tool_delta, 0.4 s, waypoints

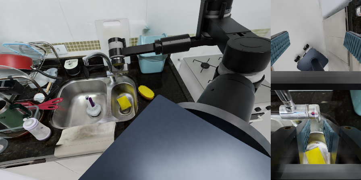R -105 572 680, -9 73 68, 99 0 12, 22. L -553 287 -242, -23 95 20, 2 -20 98, 84. Base. Head -50 48. Camera 712, -1 74 67, 100 1 0

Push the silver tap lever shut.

R501505501500499500502 L500500500 B500500500
